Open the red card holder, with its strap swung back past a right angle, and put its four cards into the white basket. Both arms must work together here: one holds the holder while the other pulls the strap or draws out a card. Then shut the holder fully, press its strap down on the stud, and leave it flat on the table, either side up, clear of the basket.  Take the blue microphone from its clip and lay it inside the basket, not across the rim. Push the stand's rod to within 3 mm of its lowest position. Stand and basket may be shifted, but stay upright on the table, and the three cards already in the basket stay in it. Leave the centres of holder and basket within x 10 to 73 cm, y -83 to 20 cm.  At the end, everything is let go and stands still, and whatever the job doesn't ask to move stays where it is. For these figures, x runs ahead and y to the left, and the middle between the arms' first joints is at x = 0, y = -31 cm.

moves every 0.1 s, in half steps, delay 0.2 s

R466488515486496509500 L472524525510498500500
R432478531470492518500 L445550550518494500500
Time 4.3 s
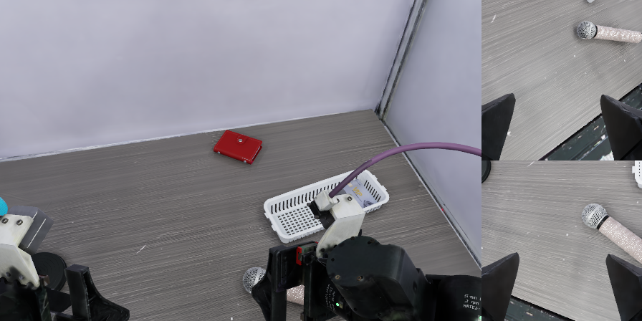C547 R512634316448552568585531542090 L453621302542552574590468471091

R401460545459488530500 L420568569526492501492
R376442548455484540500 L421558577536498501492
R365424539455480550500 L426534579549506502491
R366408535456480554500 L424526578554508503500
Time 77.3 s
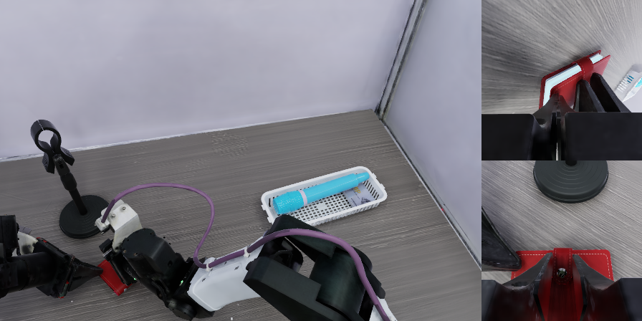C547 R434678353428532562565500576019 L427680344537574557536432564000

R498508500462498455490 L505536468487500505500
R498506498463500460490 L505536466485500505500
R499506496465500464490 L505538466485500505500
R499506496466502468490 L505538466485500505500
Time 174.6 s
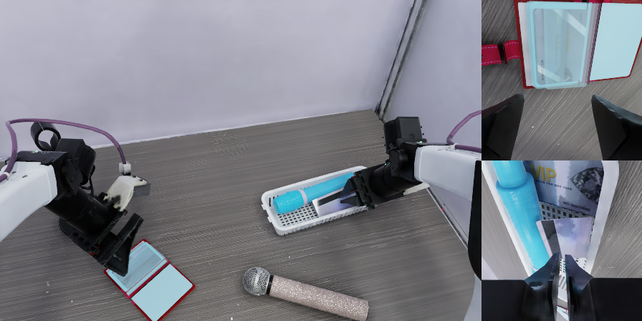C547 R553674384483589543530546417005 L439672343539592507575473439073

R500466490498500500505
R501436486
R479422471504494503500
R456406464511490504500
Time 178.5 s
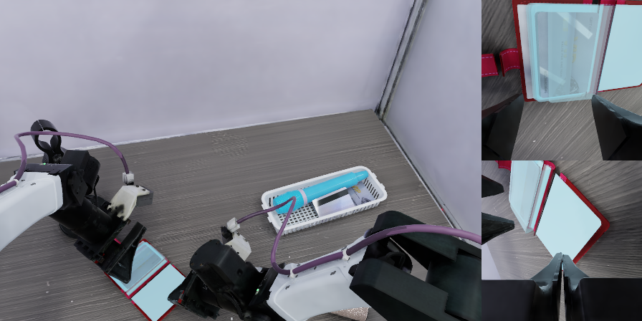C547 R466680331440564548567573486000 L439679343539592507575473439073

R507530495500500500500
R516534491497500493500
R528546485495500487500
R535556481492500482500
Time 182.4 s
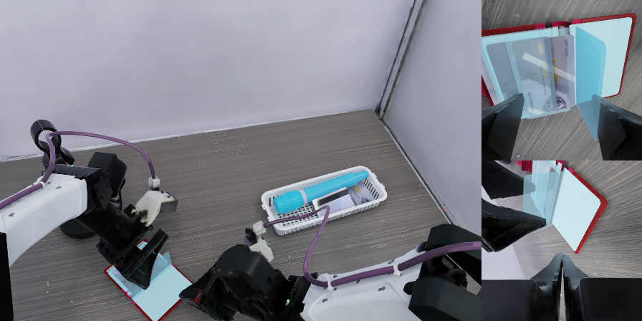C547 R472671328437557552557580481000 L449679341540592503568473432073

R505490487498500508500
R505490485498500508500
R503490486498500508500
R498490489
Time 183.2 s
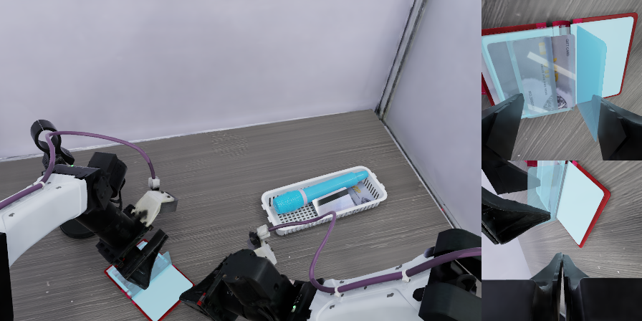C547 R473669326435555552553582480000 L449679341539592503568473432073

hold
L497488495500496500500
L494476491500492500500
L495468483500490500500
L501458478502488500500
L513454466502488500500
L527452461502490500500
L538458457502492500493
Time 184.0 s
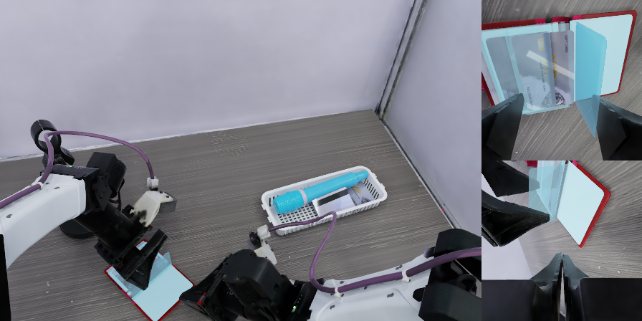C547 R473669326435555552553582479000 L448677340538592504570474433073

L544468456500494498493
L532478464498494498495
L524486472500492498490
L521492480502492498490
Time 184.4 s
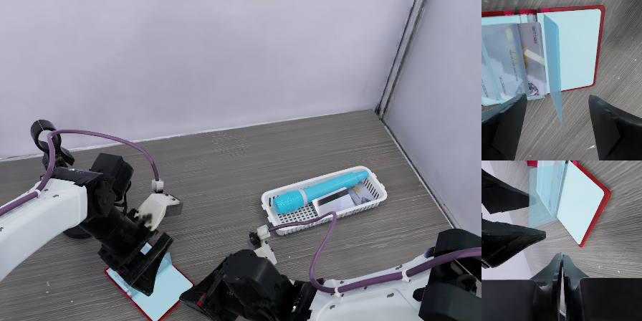C547 R473669326435555552553582479000 L453673334538592503570474434066

L523496480504494499493
L521492488507496497500
L519492496509496498491
L515494499509494498491
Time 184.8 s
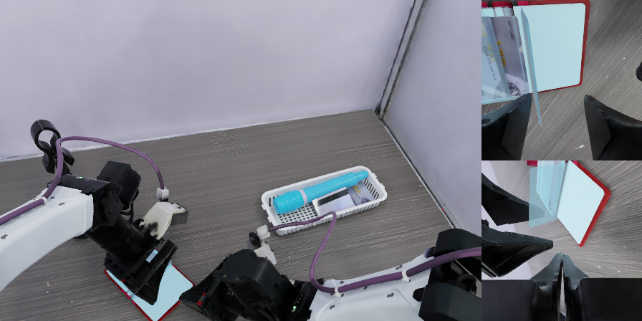C547 R473669326435555552553582479000 L456674330537593501571472436057

L513498499509494498494
L513500497507496497500
L513496499507496497500
L510492502509496498500
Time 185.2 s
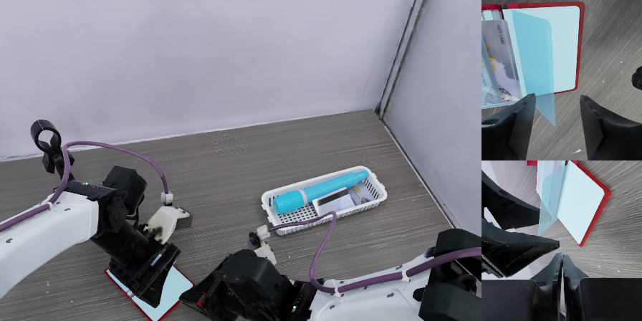C547 R473669326434555552553582479000 L457676329537593502572472436048

L508490502509496498500
L506490501507496497500
L506486501507496497500
L505484503507496497500
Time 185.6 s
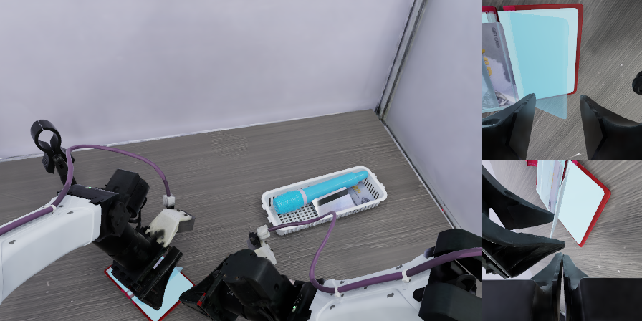C547 R473669326434555552553582479000 L458677328537593502572473436048

L505486503507498497500
L504490503
hold
L500504498
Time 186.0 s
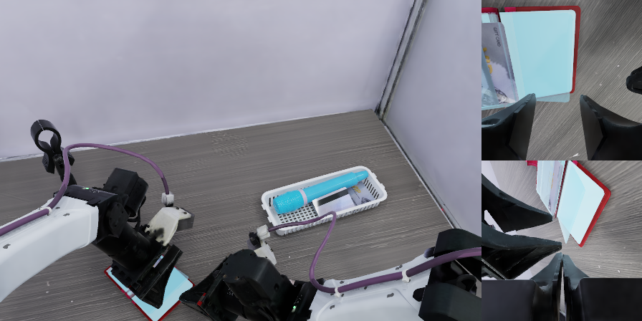C547 R473669326434555552553582479000 L459675329538592505572474436048

L500504498
hold
hold
hold
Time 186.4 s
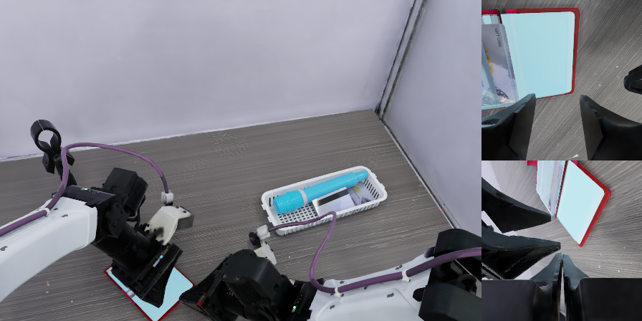C547 R473669326434555552553582479000 L459675329538592506572474436048

R495504503500502502514 L480492518498500500492
R492508507499502504506 L458482536498502500492
R492508507 L460480537498502500494
R475520523497508516500 L447486548498502500489
R456524536496514528506 L440496543494504501490
R445530548495516534509 L435510546492506500479
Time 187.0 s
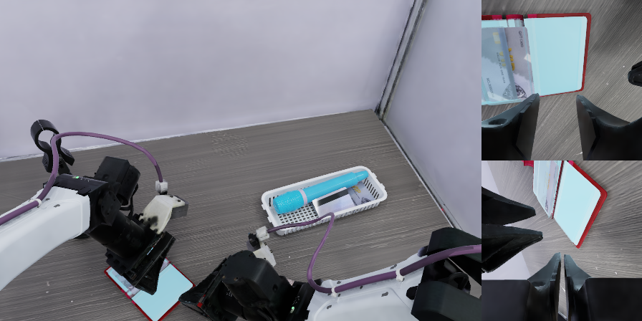C547 R472671326435555552553582479002 L455671334538592509573476436039

R442518553497516536508 L431516549492504498486
R447478550501514535500 L449518528492506498490
R450474543500510531500 L459520522491506496491
R460486535497508522500 L470520518493506494491
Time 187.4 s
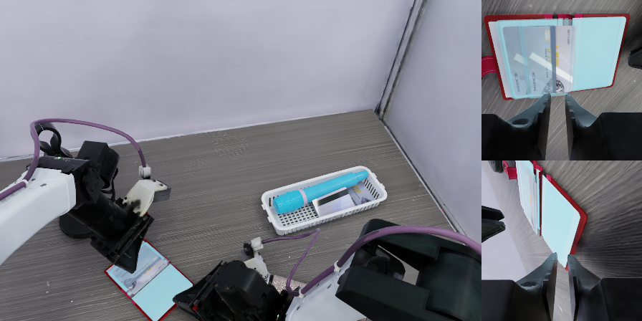C547 R468680330434552554546585475010 L446671342536593509574477436017

R465494531499506516500 L473518521495506495494
R467500532498504512500 L474524517495504495493
R473502529498504510500 L479524514495504495494
R476506528498504508500 L483524513495504495500
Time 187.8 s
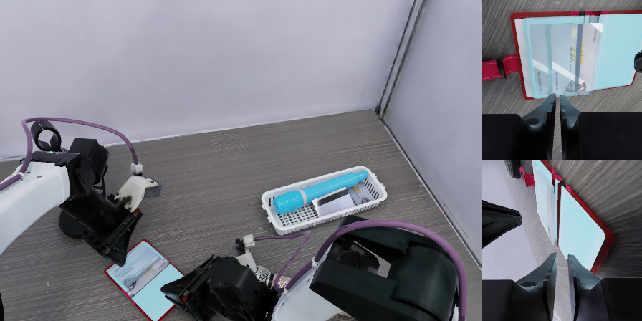C547 R462680334431547556539588474010 L441674345536593508573477436005

R481502523498504508500 L488520510495502495500
R481502521499502506500 L491514506495502495500
R481500521499502506500 L493508503495502493500
R477498524498502508500 L495506503495502493500
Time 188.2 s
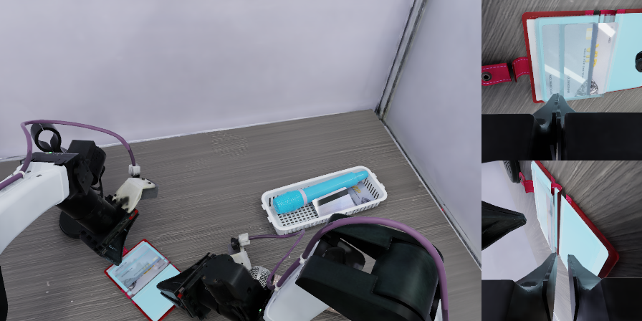C547 R460682336431546556538589473010 L440677347536593507572477435000

R478500526499502506500 L495506503495502493500
R481502525 L495506503495500495500
R486502519 L496506501497500495500
R491502514 L499504496
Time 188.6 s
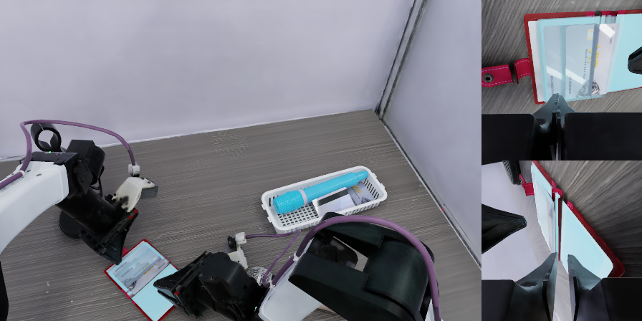C547 R458682337431546556536589473010 L439677348537593507572476435000

R493502513 L501500496
R493502513 L503500496
R493502513
R493502513
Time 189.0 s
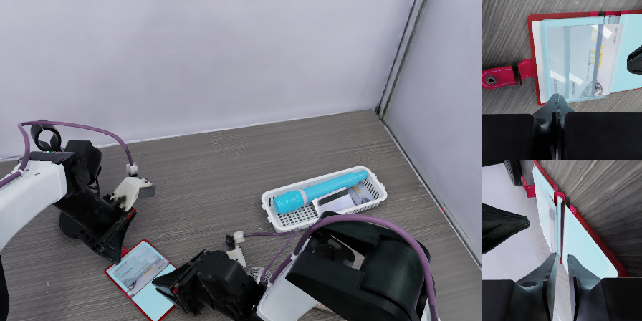C547 R458682338430545556536589472010 L439677348539592506571474435000

R496502511
R499502506
hold
hold
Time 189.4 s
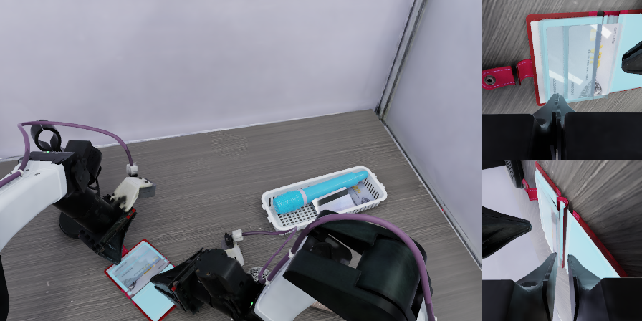C547 R457682339430545556535590472010 L439677348539592506571474435000

hold
R497500504
R492500507
R490500510
R487500512
R487498512
R488496510
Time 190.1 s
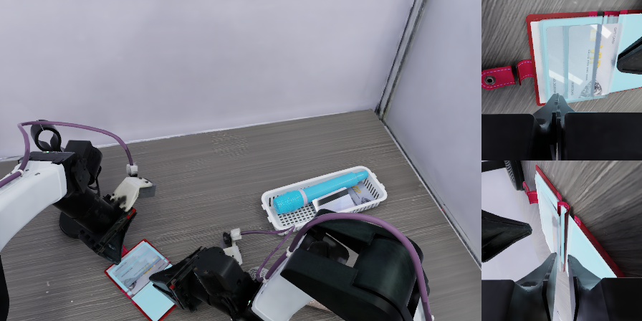C547 R456683341430545556535589472010 L439677348539592506571474435000

R492494507
R495494503
R498494502
R496494499
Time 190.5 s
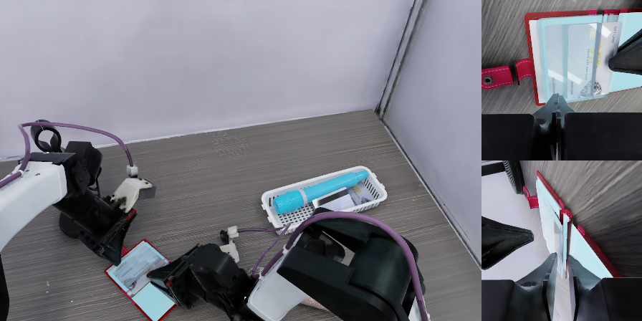C547 R454683342431545556535589471010 L439678347539592505571474435000

R496494499
R496494499
R496494499
R498494500
R498494500
R498494500
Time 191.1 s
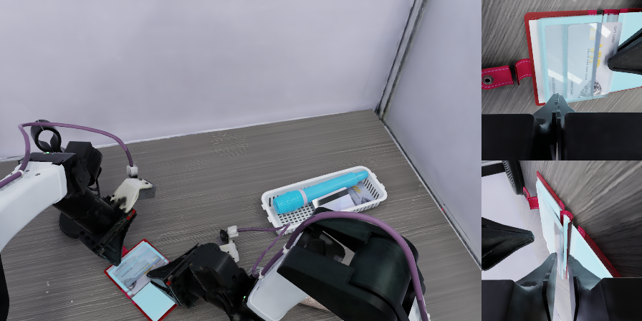C547 R454683342431545556535589471010 L439678347539592505571474435000

R498494500
R498494500
R498494500
R498494500
R498494500
R498496500
R498494500
R498496500
R498496500
R498496500
R500496500
R500496500
R500496500
R498496500
R500496500
R500494500
R502494498
R500494498
R502494498
R502494498
R502494498
R502494498
R502494498
R502494498
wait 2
R504506499
R504506499
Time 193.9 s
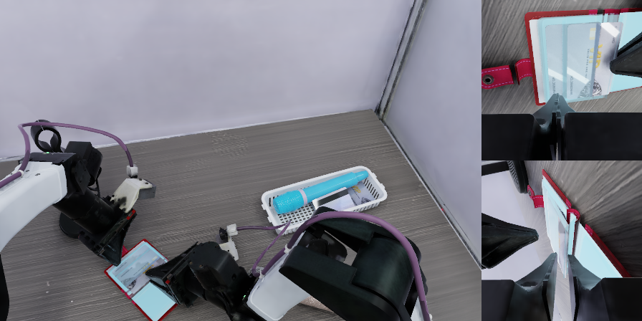C547 R454681342430545556535590472010 L439678347539592505571474435000

R504506499
R502504498
hold
hold
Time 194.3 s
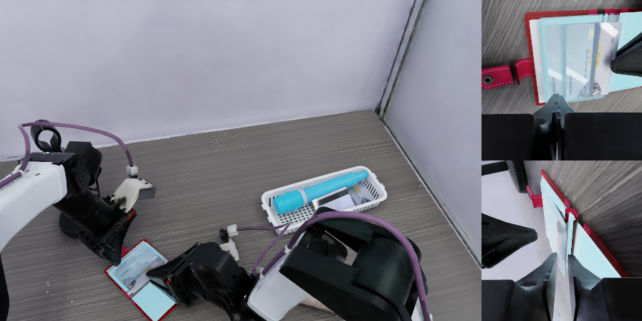C547 R454682342431545556535589472010 L439678347539592505571474435000

hold
R500502502
R497502504
R498502502
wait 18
R500504500
R500504500
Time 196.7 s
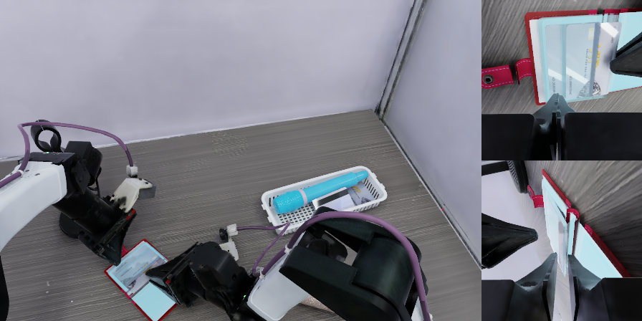C547 R454681342430545556535590472010 L439678347539592505571474435000

R500506502
R500508502
R500506502
R500504500
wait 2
R502502500 L498512502
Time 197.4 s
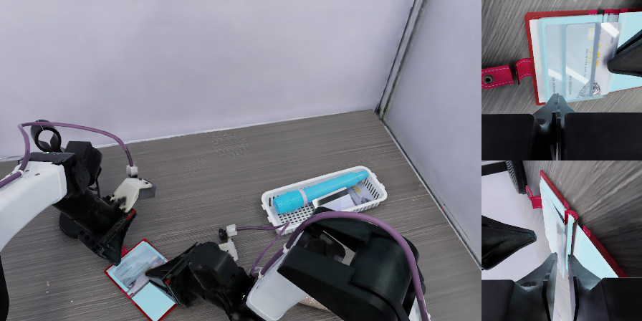C547 R454682342430545556535589472010 L439678347539592505571474435000

R502502498 L495524503
L495524503
L495530505500500502500
L494532507
L492534507
L491536502495500503500
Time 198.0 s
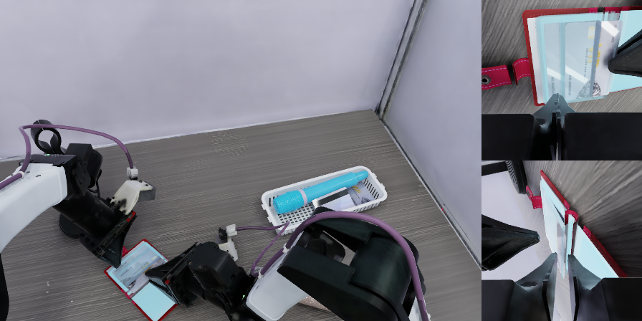C547 R454682342430545556535589472010 L439679347539592505571474435000

L491538502
L490542500493500505500
L488546498493500505500
L488548498493500505500
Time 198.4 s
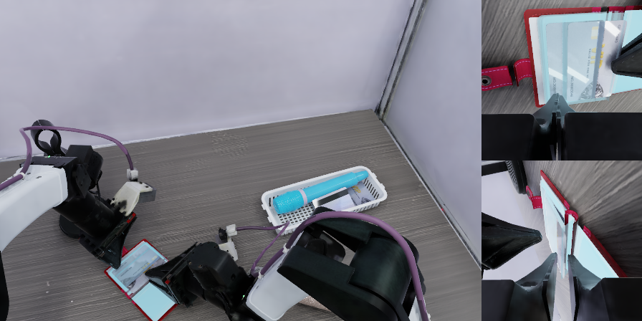C547 R454682342430545556535589472010 L438679346538592505572474435000

L491546496493500503500
L492542498493500503500
L492540498493500503500
L494538501494500501500
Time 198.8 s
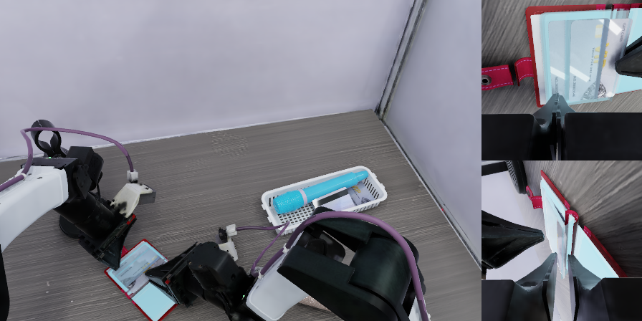C547 R454682342430545556535589472010 L438680346537593505572475435000

L494538501494500501500
L494534501
L494530501
R502502498 L496530501
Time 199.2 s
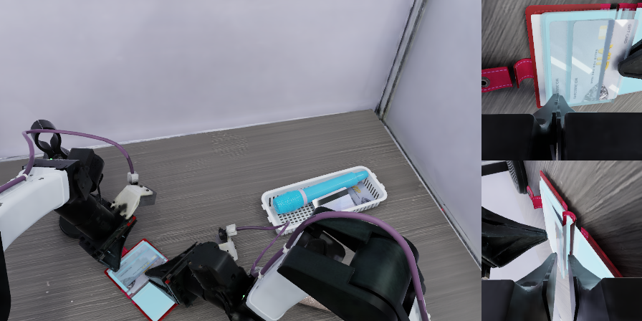C547 R454682342430545556535590472010 L438681346536593504572474436000

R502502498 L494530501
R502502498 L494530501
L494530501
L496530501
L496530501
L496530501
L496530501
L494530501
L496530501
L496530501
L494530501
L494530501
R500500500500500500495 L496530501
R500500500500500500495 L496530501
L494530501
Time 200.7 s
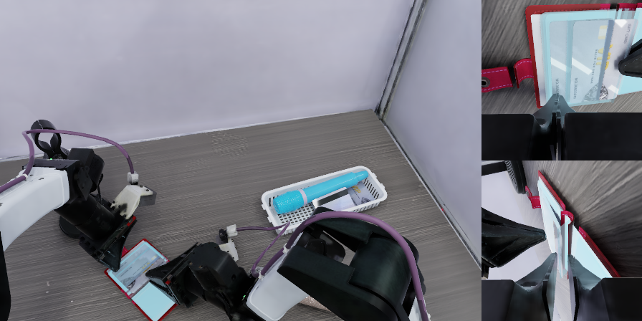C547 R454682342431545556535589472010 L438681346536593504572474436000

L494530501
L496530501
L496530501
R500502500500500500496 L494530501
L494530501
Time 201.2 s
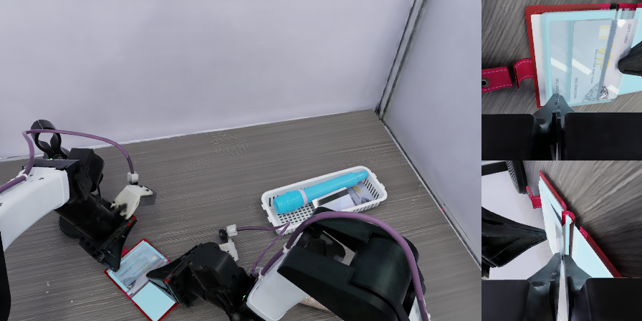C547 R454682342430545556535590472003 L438681346536593504572474436000

L496530501
L494530501
L496530501
R505502497 L494530501
R508500493 L494530501
R513500488 L496530501
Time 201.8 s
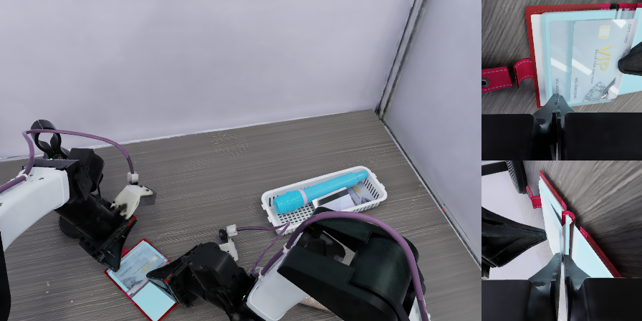C547 R454682342430545556535590472002 L438681346536593504572474436000

R515498485 L494530501
R517498487 L494530501
R519496488 L494530501
R519494486 L494530501
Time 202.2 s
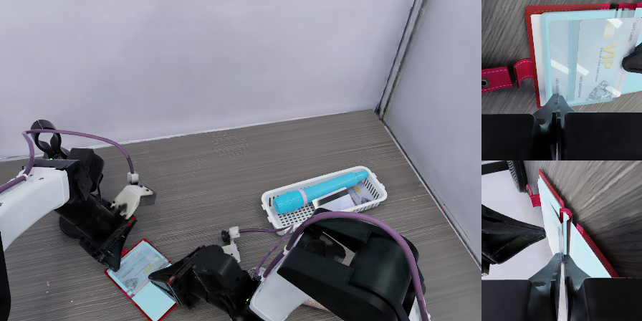C547 R455682342430543557533590473002 L438681346536593504572474436000

R519490486 L494530501
R517490485 L494530501
R512490490 L494530501
R507492495 L494530501
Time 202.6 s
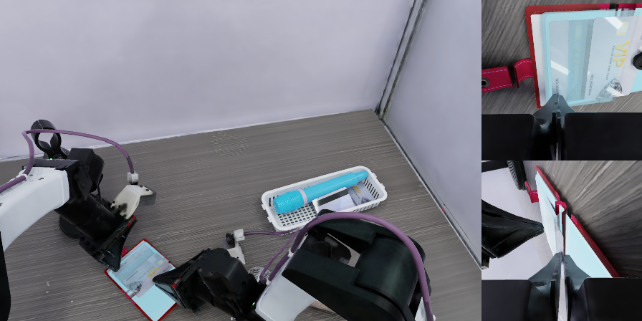C547 R457682340430543556534590472002 L438681346537593504572474436000

R505492497 L494530501
R502492498 L494530501
R502492498 L494530501
R502492498 L494530501
R502492498 L494530501
R502494498 L494530501
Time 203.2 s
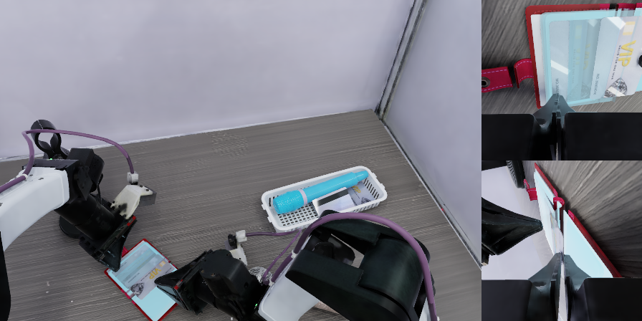C547 R458682339430544556534590472002 L438681346537593504572474436000

R502494500 L494530501
R500494502 L494530501
R500496502 L494530501
R498496502 L494530501
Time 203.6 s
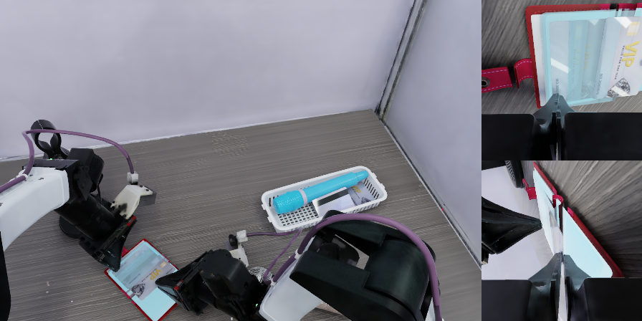C547 R459681339431545556535589472002 L438681346537593504572474436000

R497496504 L494530501
R497496504 L494530501
R498496502 L494530501
R497496504 L494530501
R500496502 L494530501
R500496502 L494530501
R498496502 L494530501
R498496502 L494530501
R498496502 L494530501
R498496502 L494530501
R500496502 L494530501
R500496502 L494530501
R500496502 L494530501
R512486490 L494530501
R527474477 L494530501
R543464470 L494530501
R549458469500502500499 L494530501
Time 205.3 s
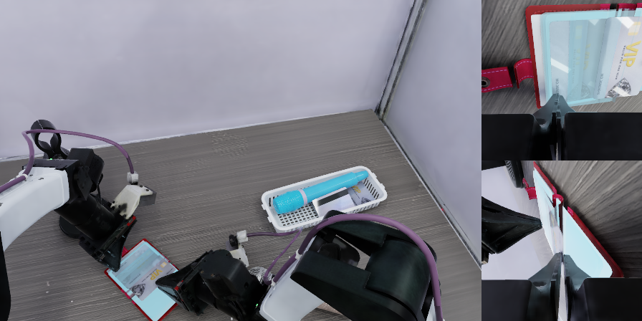C547 R460681338431545556535589472002 L438681346537593504572474436000

R558460488496504497499 L494530501
R568468498491506494499 L494530501
R579484514484508488499 L496520499
R588496529481510484499 L498510500498500500500
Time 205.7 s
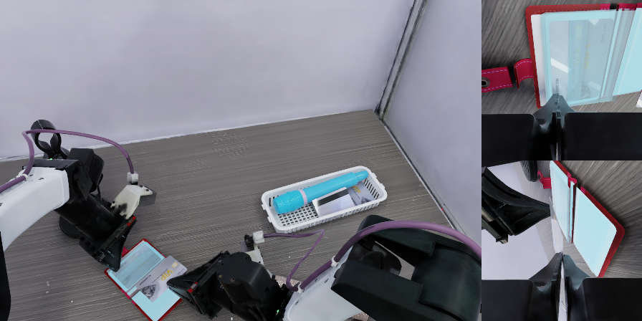C547 R467672334431543558533590472001 L438681346537593504572474436000

R578508527479508483499 L500504498
R577516522475504481499 L500488498500500500514
R576520518473502480499 L500472498500500500508
R578520518472502480499 L500460498500500500507
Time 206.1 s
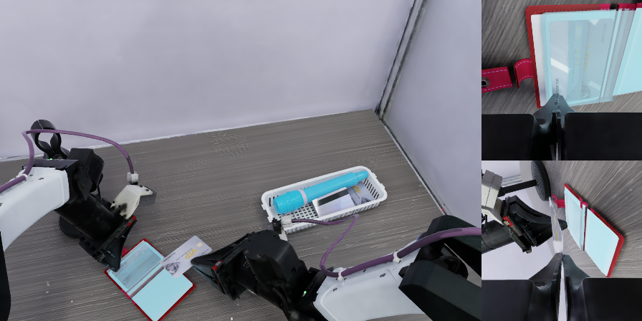C547 R478665341437545563531589467001 L438681346537593504572474436000

R579514523473504480499 L497454504504500503506
R575510522473502480499 L497446505504500501509
R568504524475500481499 L499442506506498501507
R565496530477500483499 L501446504506498499515
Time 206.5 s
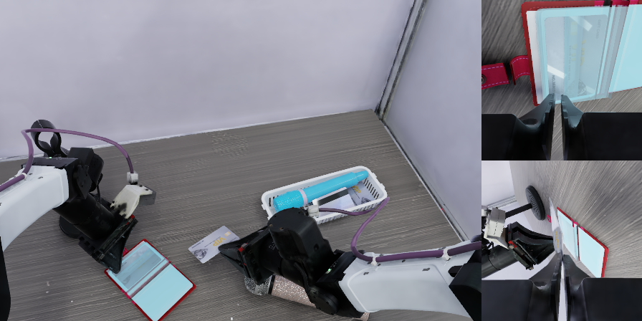C547 R491664347445555563533583456001 L438680345537593502572473436012

R565492530479500485499 L504450503506498499515
R564496526479500485499 L504454503508496500511
R566498526478500487499 L504456503509496498515
R568498526476500487499 L506458501509496498515
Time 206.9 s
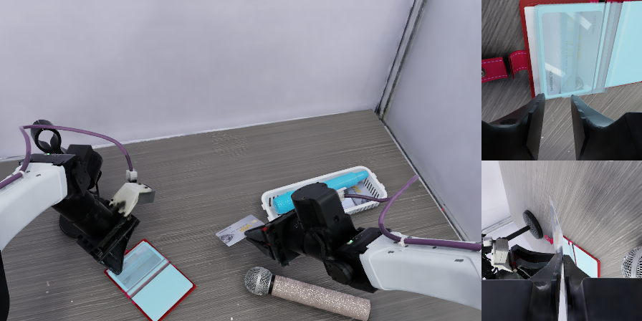C547 R503662355454563562534577447001 L438678345537593502572473437030

R566496528478500487499 L507464497507496497510
R568498528478500487499 L508470493505496497515
R566504528476500489499 L508474491505496497514
R564510526476500489499 L508474493505496497511
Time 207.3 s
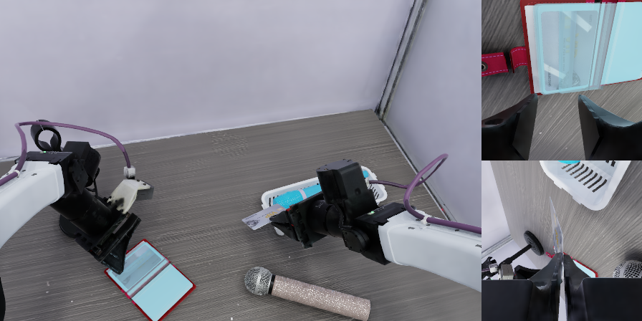C547 R515660362462570561534571439001 L438676345537593503573473437046

R568520528472500488499 L509472498507496497516
R568528526470500488499 L510470502509496496515
R566530524470500488499 L510470502509496496510
R568528524471500490499 L509470504509498496500
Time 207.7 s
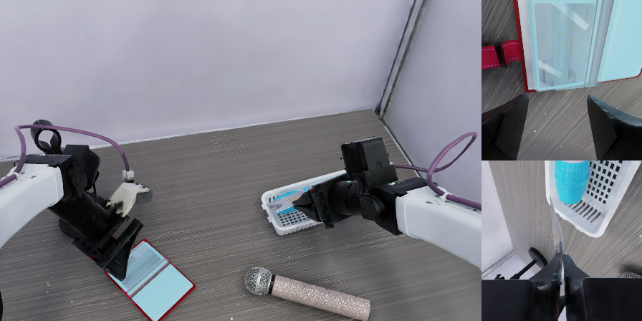C547 R527658369470575559533566432001 L438676343537593502574472439068

R566526524471500490499 L511470506509498496500
R563524523473500492499 L511472506509498496500
R542524513477498495499 L509474506509498498500
R532524505478498496499 L509472506509500498500
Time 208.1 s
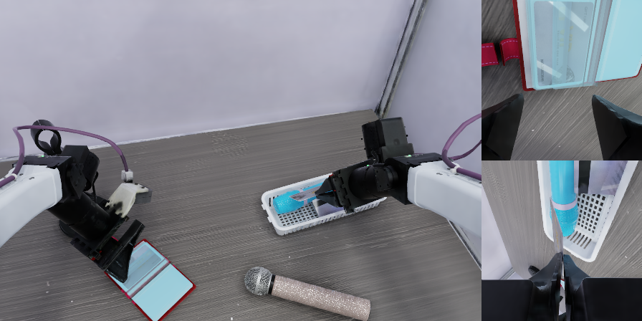C547 R539659377478581554532558425001 L438676342537593503575472440073

R526522501478496497499 L509474506507500497500
R527520508480498498499 L505482505505500497500
R529520510482498498499 L504494503
R524520503484498499499 L504500501
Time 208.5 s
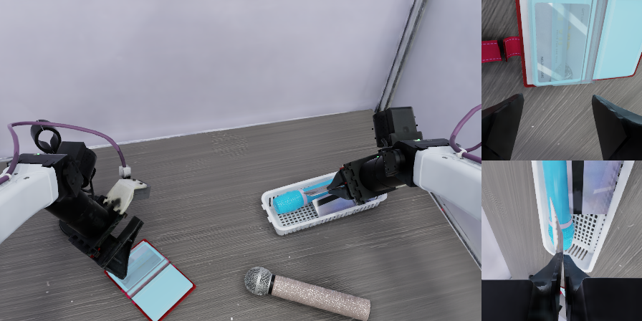C547 R545660380482585550531553421001 L438673343537593507576474440073

R516520499484496499499 L504502501
R515520499484496499499 L504502501
R516518503486496499499
R518520504486498499499
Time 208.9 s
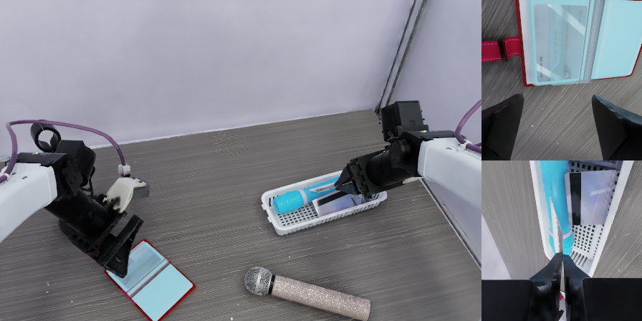C547 R549660382484586548530551419001 L438672343538592507575474440073

R516520501486498499499
R511520498485496501499
R505518495487496501499
R503518495487496501499
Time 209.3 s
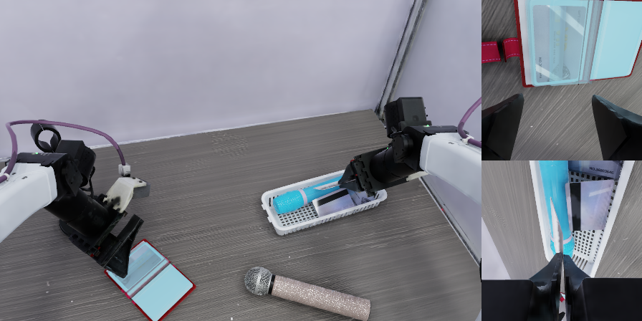C547 R551660383485587547530549418001 L439672343538592507575473440073

R501518494489496502499
R501518494489494502499
R501516494491496502499
R499510494494496501499
